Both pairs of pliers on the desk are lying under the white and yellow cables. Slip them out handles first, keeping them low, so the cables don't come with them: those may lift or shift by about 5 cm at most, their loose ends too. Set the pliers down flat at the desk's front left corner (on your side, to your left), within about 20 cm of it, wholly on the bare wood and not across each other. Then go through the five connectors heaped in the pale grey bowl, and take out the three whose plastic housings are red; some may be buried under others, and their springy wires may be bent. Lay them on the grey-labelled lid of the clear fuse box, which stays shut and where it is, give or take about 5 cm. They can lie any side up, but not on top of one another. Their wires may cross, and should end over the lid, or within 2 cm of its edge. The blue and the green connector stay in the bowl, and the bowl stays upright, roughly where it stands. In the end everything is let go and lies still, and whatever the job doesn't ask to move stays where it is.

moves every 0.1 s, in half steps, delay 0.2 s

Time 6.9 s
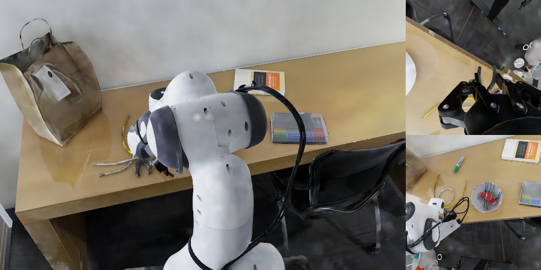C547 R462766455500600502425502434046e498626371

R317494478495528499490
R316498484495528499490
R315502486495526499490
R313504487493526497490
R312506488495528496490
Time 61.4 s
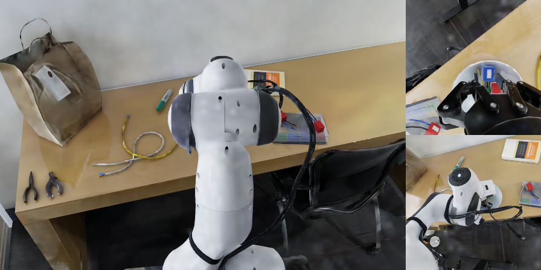C547 R514762486503600499408503540048e509634385

R487530513501502506500
R487516513501502506500
R487510513503502505500
R488508514503502505500
R487508513501502506500
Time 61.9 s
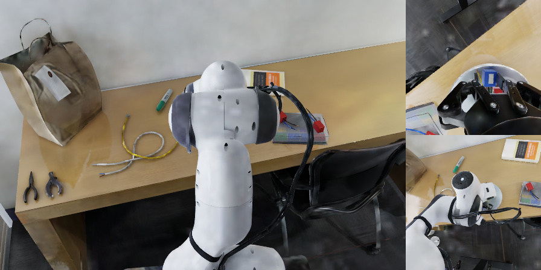C547 R514767486503600498408503540048e509636388

R488508512
R492508510
R496504509
R500502507
R503500505
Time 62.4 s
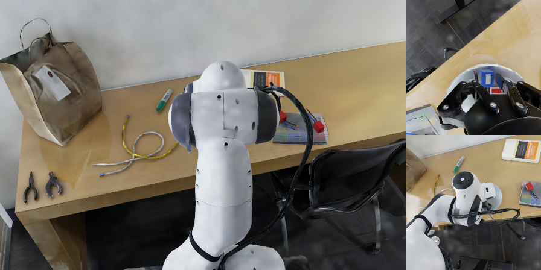C547 R512768487500600499409501542048e509636388

hold
hold
hold
hold
R498500497
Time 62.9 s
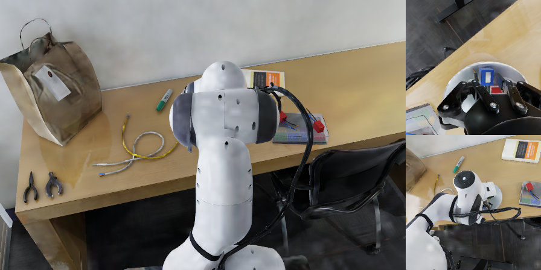C547 R513768488500600499409500541048e509637389

hold
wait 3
R501498497500500500460
R501498497500500500460
R501498497500500500460
R501498497500500500467
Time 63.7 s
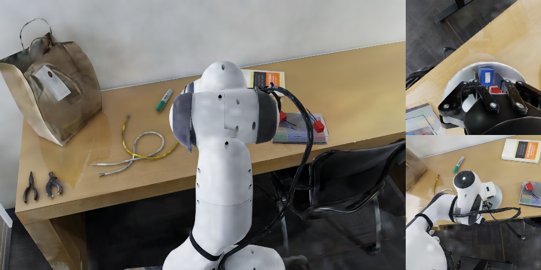C547 R513768488500600499409500541034e509637389

R502476496500500500469
R506452494500500500469
R523446500508488486469
R541446503513476471490
R560464504520462456490
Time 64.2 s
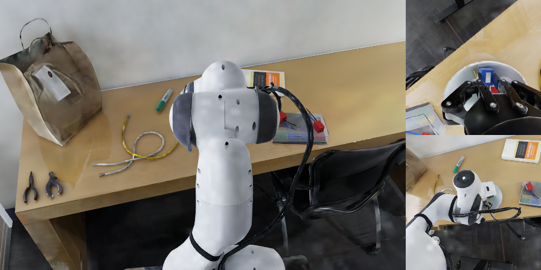C547 R513765489500600500408500540031e509636388

R566484505525456448490
R549506501521468462490
R531520498515480475490
R518528499509492488490
R514536503508496493490
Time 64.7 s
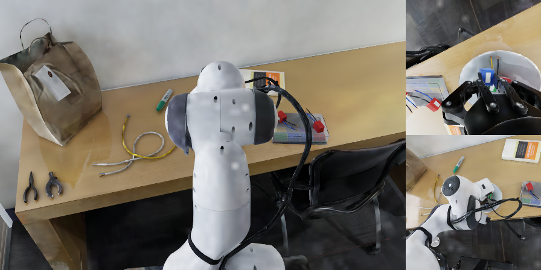C547 R523763491522597512404519520031e507634385

R507528508507500496490
R504518507507500496490
R502508508507500496490
R502500508507500496490
R502496508506500494490
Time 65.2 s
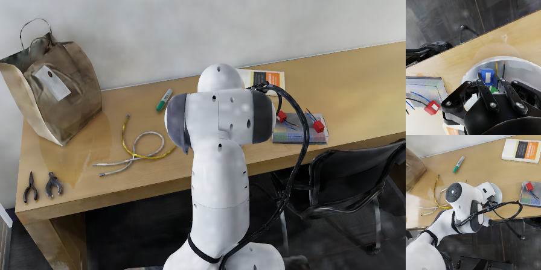C547 R525768490523596514404521518031e506635387

R501496506506500494490
R500498504
hold
hold
hold
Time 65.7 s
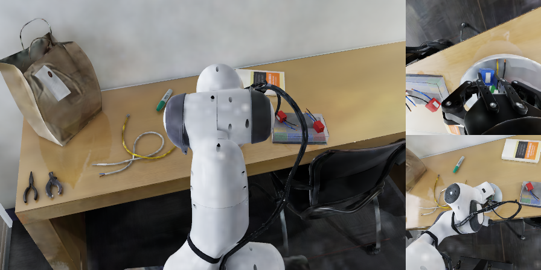C547 R525767491526595516404523518031e506636387

hold
hold
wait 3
R500500500498500501514
R500500500498500501512
R500500500498500501512
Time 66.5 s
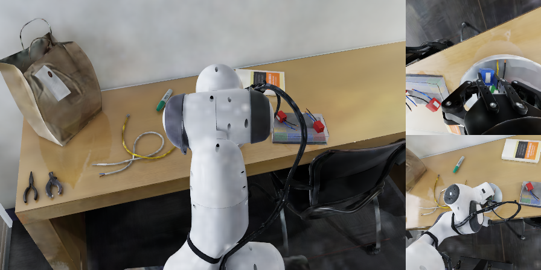C547 R525768491526595516404523518031e506636387

R500500500498500501505
R493476497
R489454493
R485422495
R482394492
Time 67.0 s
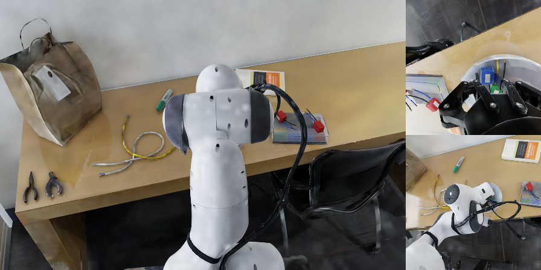C547 R525767492526595517404523518043e506635386

R455404518499510517500
R431426544500520535500
R422458556498522540500
R427484562497520539500
R455500545496512525500
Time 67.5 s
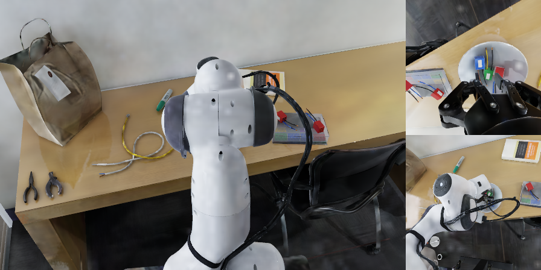C547 R517752496516597518404511528043e506632382

R474510531496504516500
R489510516495500508500
R492506507494498506500
R493502504496498505500
R492498502496498505500
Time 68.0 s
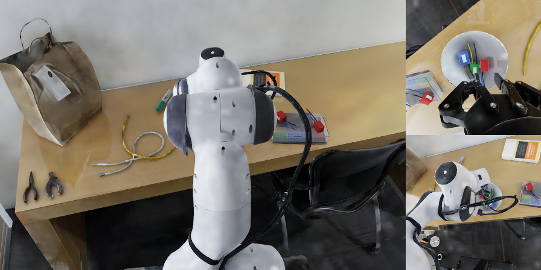C547 R512752502508598518406502533043e507634385

R495498503496498505500
hold
hold
hold
hold
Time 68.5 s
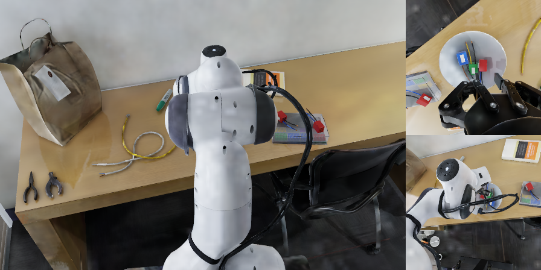C547 R511751502506599516405500532043e507634386

hold
hold
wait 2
R500522500502498499505
R500546500502496499505
R501560502
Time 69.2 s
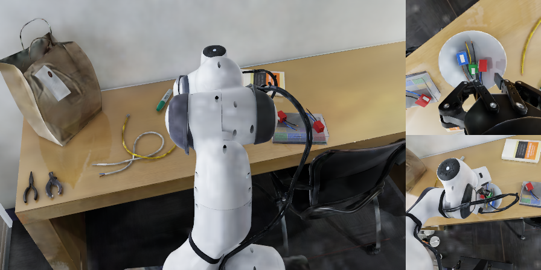C547 R511752502505599515405500532044e507635387

R501562506
R502556508
R503548510
R503542512
R504538514
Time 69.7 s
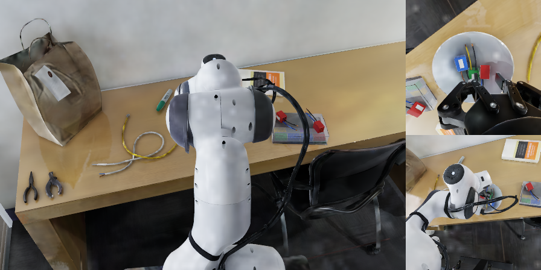C547 R511762502506599514405501531048e507638390

R501526513
R501516513
R500506512
R500500512
R500500512
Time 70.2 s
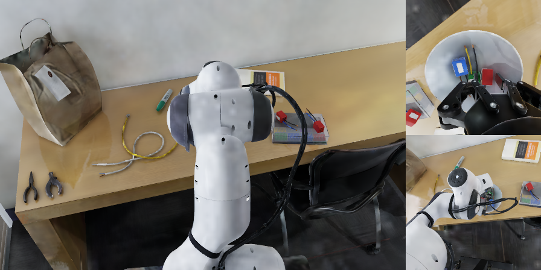C547 R512767502506599514405501531048e507641393

R501500509
R500502507
R501502502
R500502500
hold
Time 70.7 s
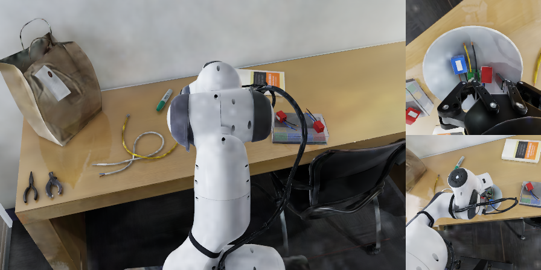C547 R512767504505599516405500531048e507641393

hold
hold
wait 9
R502500496500500500460
R502500496500500500460
R501500497498500501460
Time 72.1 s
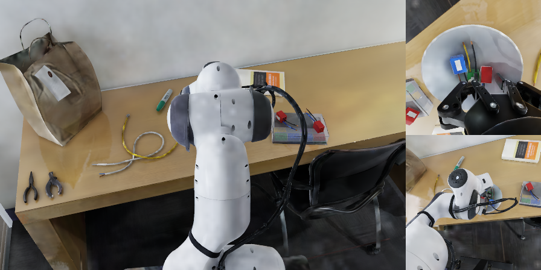C547 R512767504505599516405500530047e507641393

R497502499498500501467
R497478499500500500473
R497458499500500500473
R497428499500500500473
R499404498
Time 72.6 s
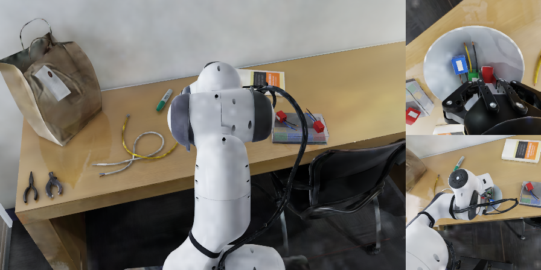C547 R512767504505598517405500530028e508640392

R510374494
R521354492
R575382493489494497490
R623420496484488496490
R665464500481486495490
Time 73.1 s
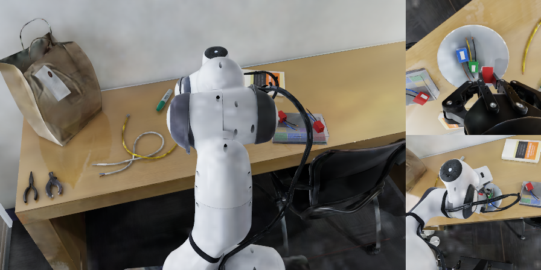C547 R514748504506598517404500529028e509635387

R685492506479486496490
R688506514480484498490
R683510522480484498490
R679512527480484498490
R675510529480484498490
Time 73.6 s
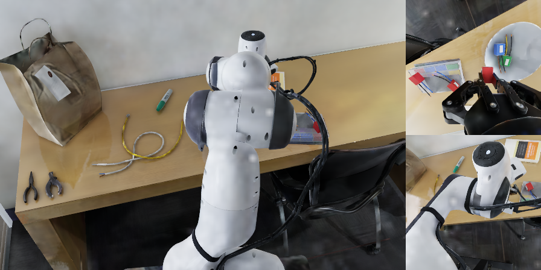C547 R549743501508599507402507519028e518637387

R672508531480484498490
R670508532480484498490
R642516532482486497490
R614524532484486496490
R578542530489490497490
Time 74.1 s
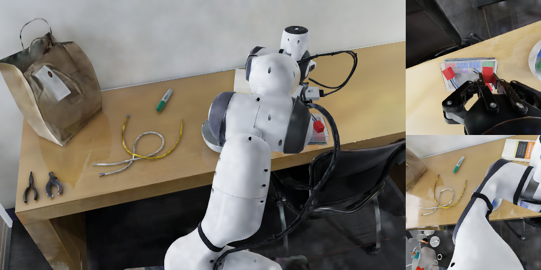C547 R581745501509600497401509509028e529648395

R552554529493494497490
R530564524495496496490
R518566519
R511544519
R510520520
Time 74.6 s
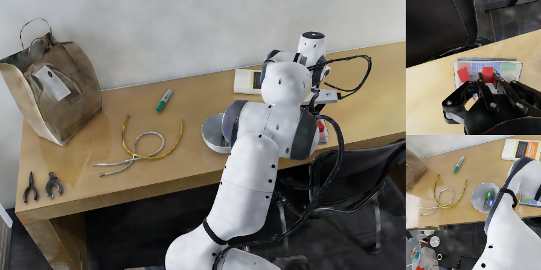C547 R591756502509599492401509505028e536659401

R510500520
R510490520
R508490518
R508494514
R504500507
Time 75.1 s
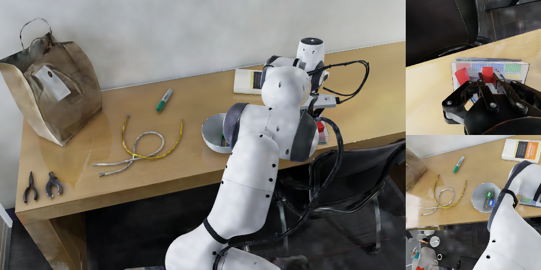C547 R592759504510599493401510504028e536662403

R501504502
R499504498
R497502495
R497498495
R499496494
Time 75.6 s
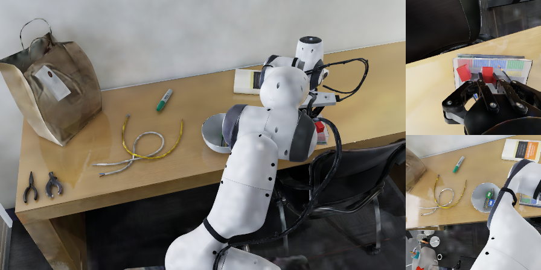C547 R593760505512599493401512504028e536664404

R500496496
R498496497
R498498497
hold
hold
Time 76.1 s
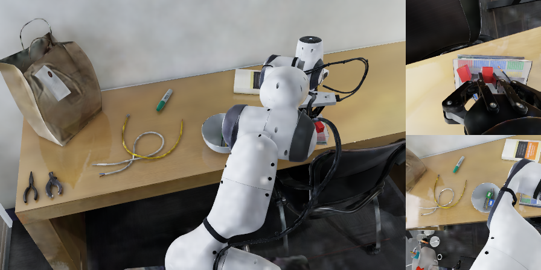C547 R593759505512599492401512504028e536664404

R499498498501502502517
R499498498501502502517
R497464499501502502517
R497428502501502502509
R495386519517502509500
R494356536534502515500
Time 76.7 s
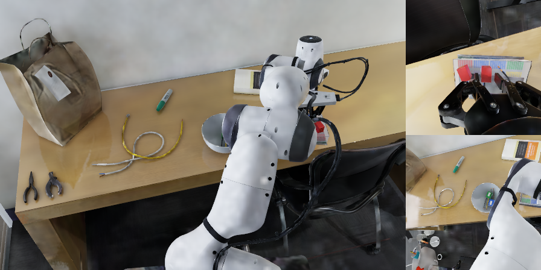C547 R593757505512599492401512504045e536662403

R490362541542500519500
R488380542544500523500
R488430526531498517500
R488474514521498511500
R486504508511498507500
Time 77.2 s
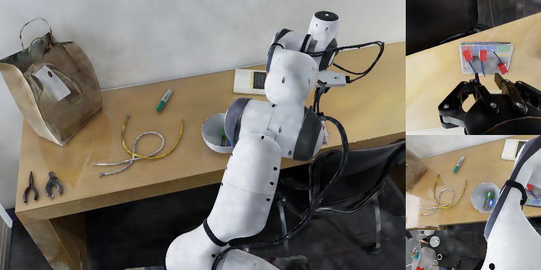C547 R593731512504599512400503507045e537654398

R485514509508498505500
R486512508508498505500
R492506510508500502500
R494504506507500503500
hold
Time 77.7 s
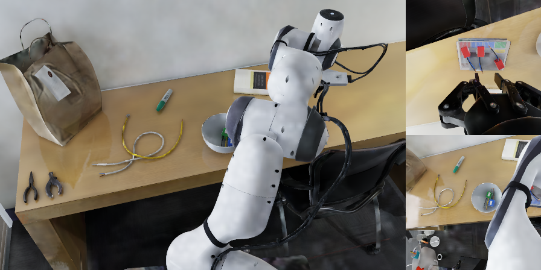C547 R592732513502599515400501506045e537652396

R498496497
R499496498
hold
hold
hold
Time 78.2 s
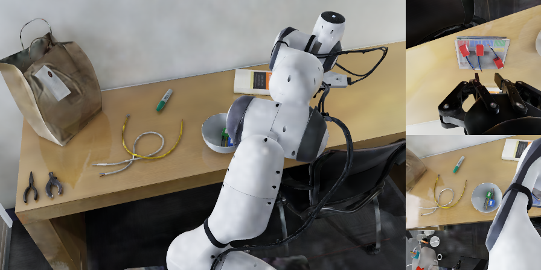C547 R592731513501599517400500506045e537651395

hold
hold
hold
hold
hold
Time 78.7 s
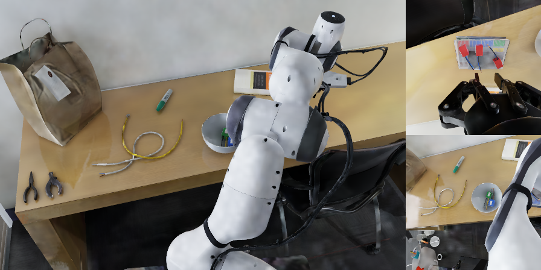C547 R591731513501599517400500506045e537651395

hold
hold
hold
hold
hold
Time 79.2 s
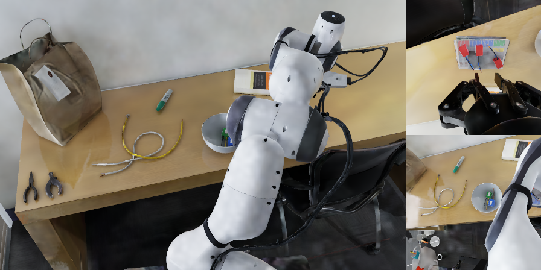C547 R591731513501599517400500506045e537651395

hold
hold
hold
hold
hold
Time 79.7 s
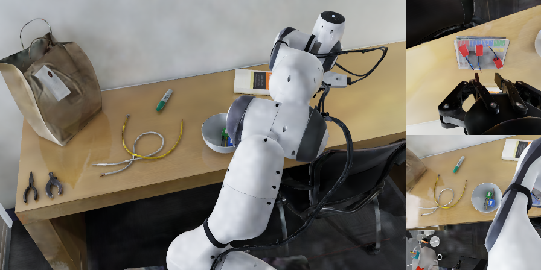C547 R591731513501599517400500506045e537651395

done
